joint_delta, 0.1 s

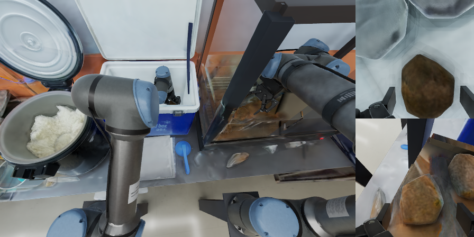R joints -96 -99 -106 -86 118 230, 429 -362 355, -26 49 -83, 88 47 1, 83. L joints -102 -142 -86 -40 82 -168, 656 -11 61, 0 -14 -99, 42 90 -13, 79. Camera 71 -1 942, 47 -5 -88, -5 -100 3

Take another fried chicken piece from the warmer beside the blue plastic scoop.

R505504480521504511500 L500500500500500500499
